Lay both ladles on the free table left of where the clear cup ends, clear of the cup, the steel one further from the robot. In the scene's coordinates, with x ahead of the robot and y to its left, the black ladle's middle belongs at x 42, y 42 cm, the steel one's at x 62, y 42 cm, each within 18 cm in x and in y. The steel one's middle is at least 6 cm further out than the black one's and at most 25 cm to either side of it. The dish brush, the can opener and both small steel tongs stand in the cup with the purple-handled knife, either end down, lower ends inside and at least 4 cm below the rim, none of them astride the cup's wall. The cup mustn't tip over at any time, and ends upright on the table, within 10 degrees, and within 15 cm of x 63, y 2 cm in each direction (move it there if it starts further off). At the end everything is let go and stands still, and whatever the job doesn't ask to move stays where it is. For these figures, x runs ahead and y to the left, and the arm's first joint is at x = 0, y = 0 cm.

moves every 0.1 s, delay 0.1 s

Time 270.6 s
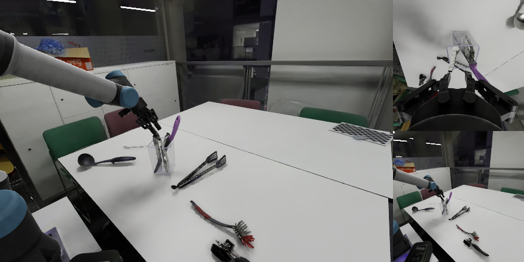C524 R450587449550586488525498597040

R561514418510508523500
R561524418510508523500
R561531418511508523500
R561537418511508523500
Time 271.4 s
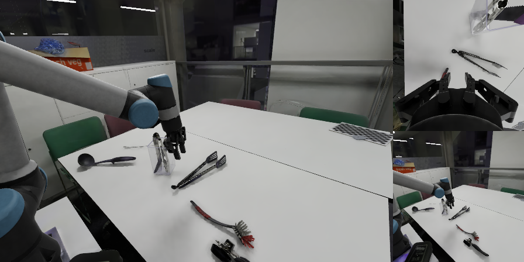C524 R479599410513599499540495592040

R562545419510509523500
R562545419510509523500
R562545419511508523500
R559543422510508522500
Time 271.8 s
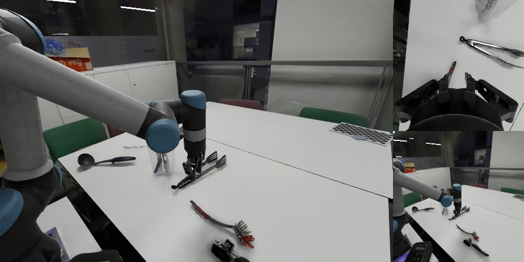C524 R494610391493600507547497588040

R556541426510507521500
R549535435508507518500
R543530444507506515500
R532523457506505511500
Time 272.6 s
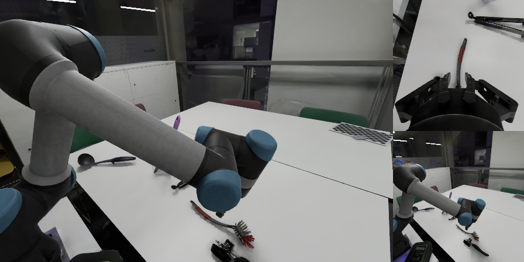C524 R514625365470593520555500583040

R503502497
R502501498
R501501499
hold
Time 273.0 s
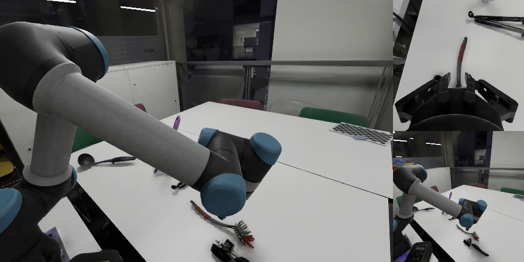C524 R515625363469593521556500583040

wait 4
R500507501
R500514501
R499528503
R498541504
R497546504
R496548504
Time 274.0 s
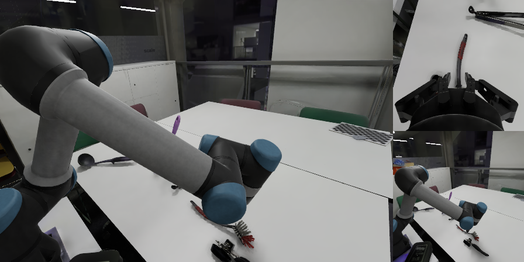C524 R515631364469593521556500583040

R496538504
R496529503
R496519503500500501460
R497512502500500501460
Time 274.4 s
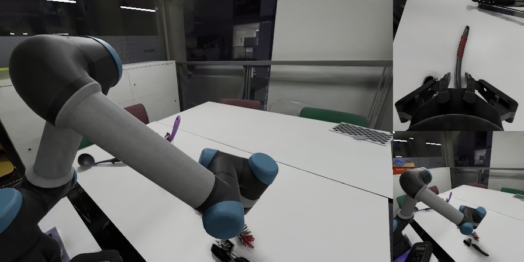C524 R515640364469593521556500583040

R497507502500500501460
R498504501
R498502501500500500470
R498501501500500500485
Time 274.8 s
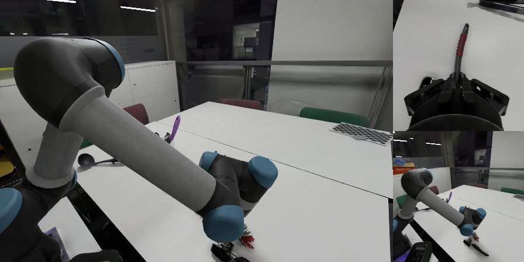C524 R514642364469593521556500583014

R498501501500500500487
R498501501500500500487
R498500501500500500487
R498500501
R498500501
R498500501
R498500501
R498500501
R498500501
R498500501
R498500501
R498500501
R498500501
R498494501
R498488501
R495471505499498498490
R493455508499496496490
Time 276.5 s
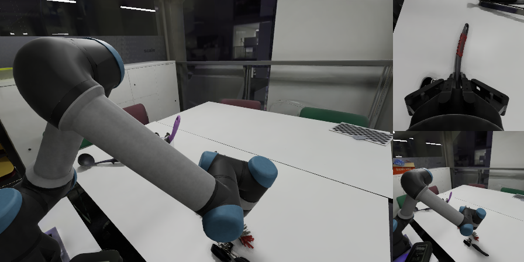C524 R514642364469593521556500583013

R484443521499490488490
R476435532498485481490
R465432546498478472490
R456431557497472466490
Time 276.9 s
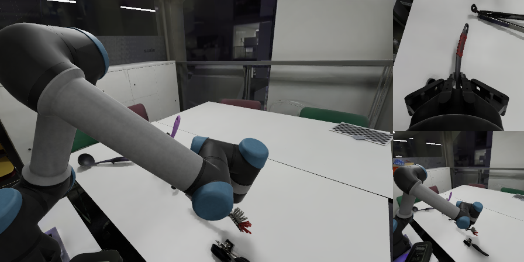C524 R511630368475595518550496587013

R450432564497469461490
R447432568496467459490
R445432570497467459490
R444431571497468460490
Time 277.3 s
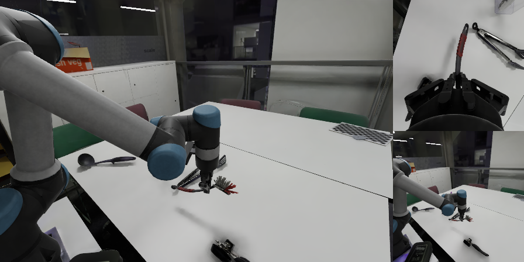C524 R500614383501599513525487596013

R443430572497469462490
R443430572497471464490
R443430572497473466490
R443430571498475468490
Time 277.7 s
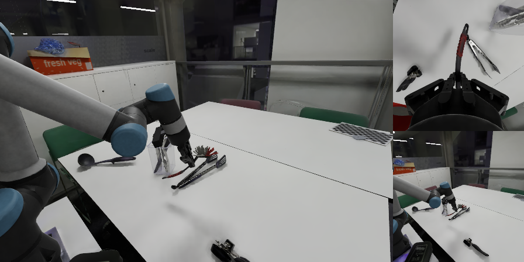C524 R488598401529595514495487599013

R442429571498477470490
R442429571498478472490
R442428571498480474490
R442428571498480475490
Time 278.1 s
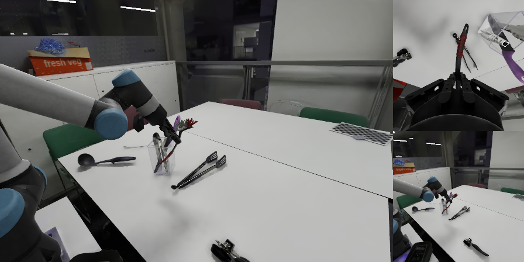C524 R474582418548585520472494596013

R442428571499481476490
R443427571499481476490
R443429570499481476490
R443430570499480475490
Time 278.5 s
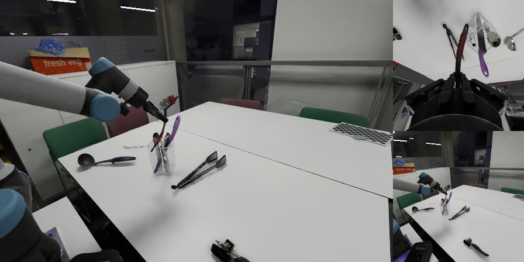C524 R461565436560575527457503590013

R447453565499478472490
R451476561498476470490
R461499548499478472490
R470515536499480475490
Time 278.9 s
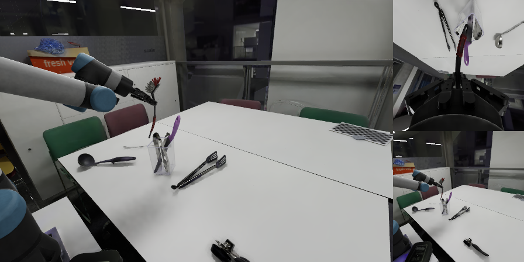C524 R449553452570561538443515581013

R480516522499486483490
R488513511499492489490
R493508505499496494490
R496504501500498497490
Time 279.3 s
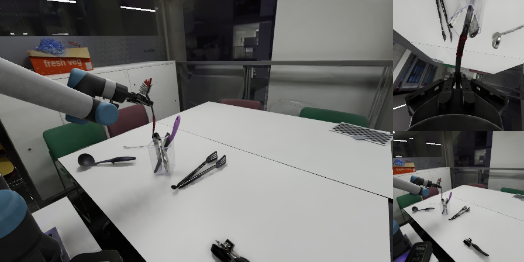C524 R443557459573550547436526572013

R498502500
hold
hold
hold
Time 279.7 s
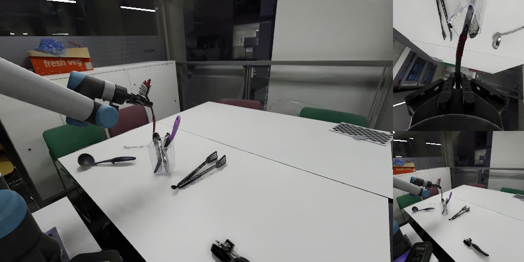C524 R443557459573548548436527572013

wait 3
R499503499
R498507497501499499490
R497518495
R496528493502497499490
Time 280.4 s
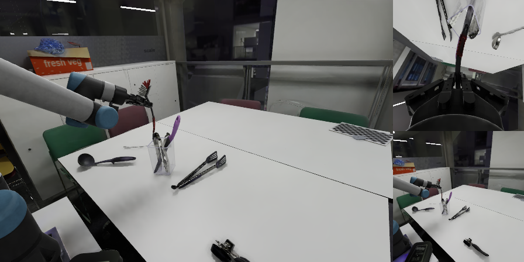C524 R442558459573548548435527571013

R496539492
R496547492
R496554492
R496558492
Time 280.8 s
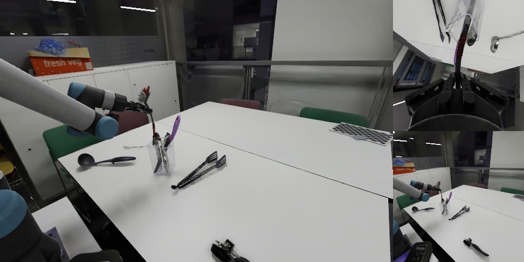C524 R441567457573547551434526570013

R496561492
R496562492
R496559493
R496555493
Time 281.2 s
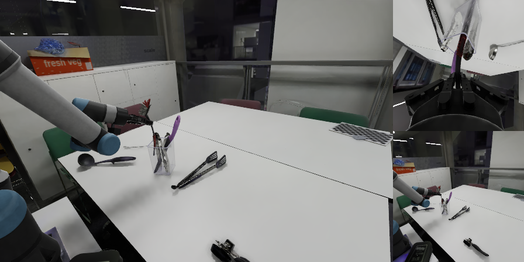C524 R440581456572547551434526570013

R497546494
R498538495
R498528496
R499520497
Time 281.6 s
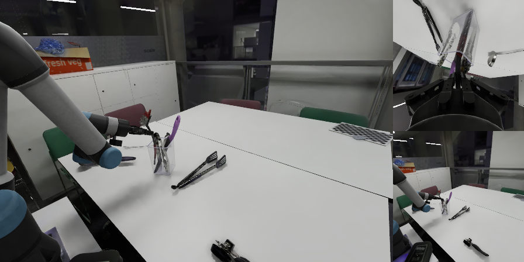C524 R439592454572547551434526570013

R500513498
R500508499
R500504499
R501502500
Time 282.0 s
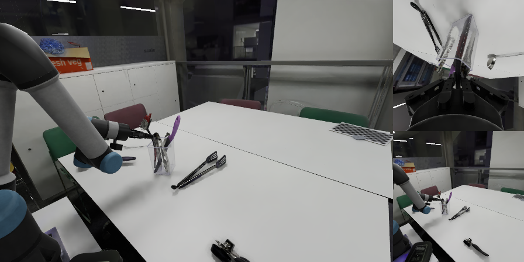C524 R439596454572547551434526570013

hold
hold
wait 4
R500499500500501500517
R499499499500501500517
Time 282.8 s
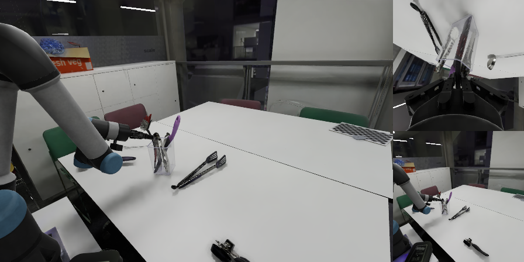C524 R439597454572547551434526570013

R499499499500500500517
R499500499500500500517
R494498497500500500514
R490497494
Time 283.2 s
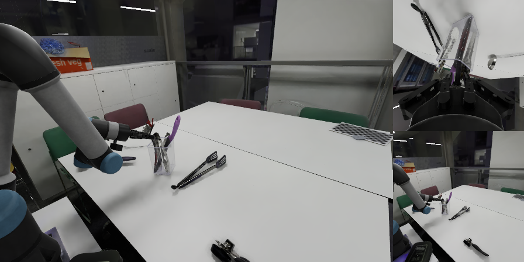C524 R439597453573547550434526571030

R480495484499499500500
R471493476
R472494465494497501540
R475496457491496501540
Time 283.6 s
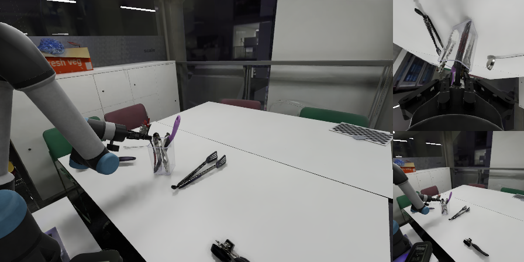C524 R435596450573547550434527570030

R490502448484492502540
R504508442478490503540
R524516434470486505540
R539523429465484506530
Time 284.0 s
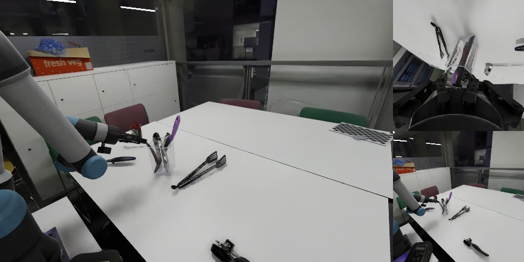C524 R433596439569554548430534563062

R551528424460481507515
R558531421457480507515
R563533420456479508508
R565533419455479508500
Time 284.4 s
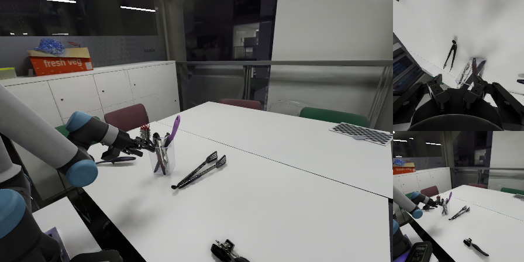C524 R444602422560571536421547539084

R567533418455479508500
R568532418455479509500
R568531418455479509500
R569532418454478509500
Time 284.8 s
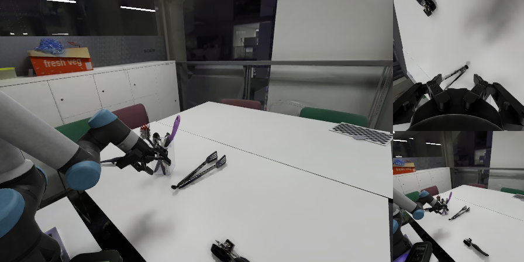C524 R461610402551585516414551506085

R569532418454478509500
R570532418454478508500
R570532418454479508500
R570532418454479508500
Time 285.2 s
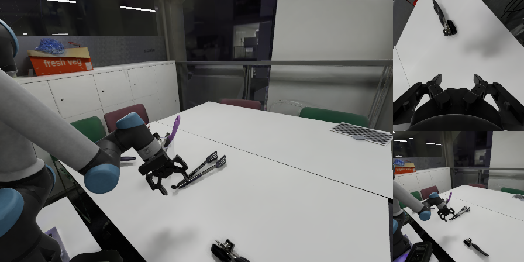C524 R478618382545589490413540472085

R567530422456480508500
R564528426458481508500
R555524436464484507500
R547521445469486506500
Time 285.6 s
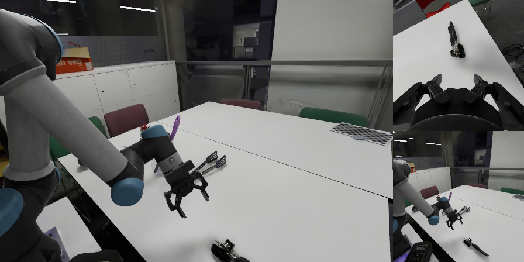C524 R494625363543583465418520446085

R536516459476490504500
R526512469482492503500
R516508481489495502500
R509505489494497501500
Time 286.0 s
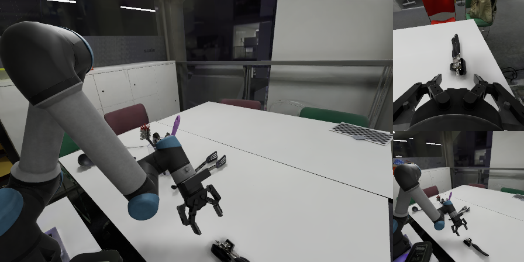C524 R504629352544576452423503436085

R505503494497499501500
R502502497
R501501498
hold
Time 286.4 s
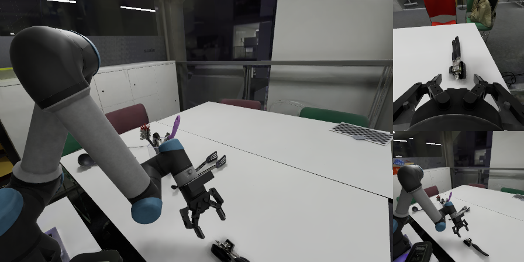C524 R506630350544574449424500435085

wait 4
R503505497
R506511494
R513521487
R519531481500499500500
R521534478
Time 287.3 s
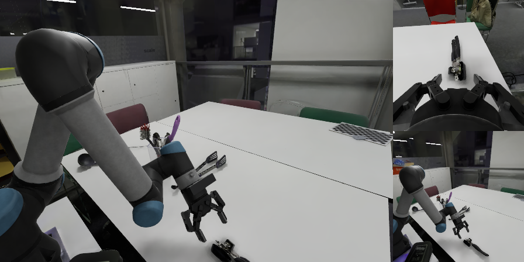C524 R507633349544574449424500435085

R522535477
R517528482
R513521486
R509513491500500500460
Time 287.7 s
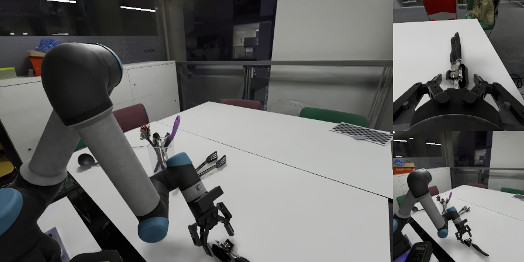C524 R512641343544574449425499434085

R506508495500500500460
R503504498500500500460
R502502499
R501501500500500499460
